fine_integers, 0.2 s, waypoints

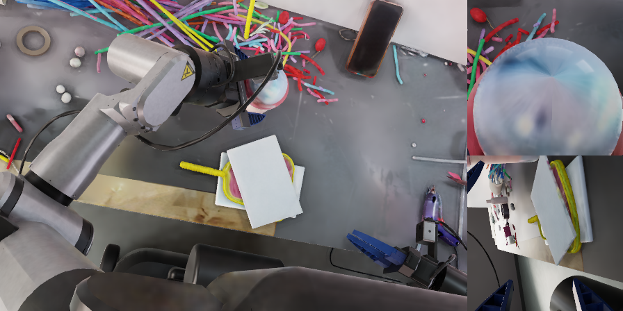R 147 -202 112, 37 86 -34, -14 -31 -94, 45. L 394 67 129, 28 -71 -65, -93 -38 1, 102. Camera 107 236 844, 20 -20 -96, 18 -95 24
14658,-20208,11175,-18877,3937,-2726,4502,39404,6671,12924,20690,-13864,9424,10157

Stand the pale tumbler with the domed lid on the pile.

14675,-20228,11179,-18889,3932,-2725,4631,39651,6318,12622,20697,-13900,9470,10220
